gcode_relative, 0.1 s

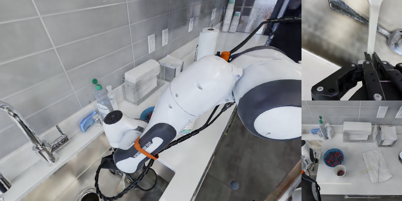R 540 438 -112, 2 -1 -100, 64 77 0, 8. Camera 156 507 584, 67 -39 -63, -53 -85 -4

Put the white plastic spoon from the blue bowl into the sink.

G91 G1 X0.0 Y-0.1 Z-3.3 A0.0 B0.0 C0.0 S0.2
